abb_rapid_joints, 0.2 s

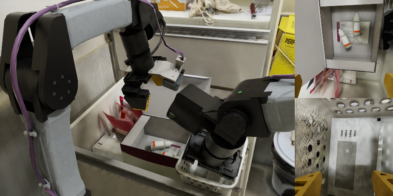R joints 62 67 45 -48 21 75, 167 -39 -198, 47 12 -87, -22 -94 -25, 53. L joints -19 97 93 -75 6 86, 321 102 -121, 14 -15 -98, -95 26 -18, 93. Camera -241 -10 239, 82 18 -54, 16 -98 -9
T_ROB_R: MoveAbsJ [62.4,67.0,45.2,-47.8,21.4,75.3], vmax, fine, tool0;
T_ROB_R: g_MoveTo 52.6;
T_ROB_L: MoveAbsJ [-19.4,97.3,93.3,-75.5,5.6,86.0], vmax, fine, tool0;
T_ROB_L: g_MoveTo 92.8;

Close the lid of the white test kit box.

T_ROB_R: MoveAbsJ [63.2,67.5,45.2,-47.0,21.4,76.6], vmax, fine, tool0;
T_ROB_R: g_MoveTo 49.4;
T_ROB_L: g_MoveTo 93.0;
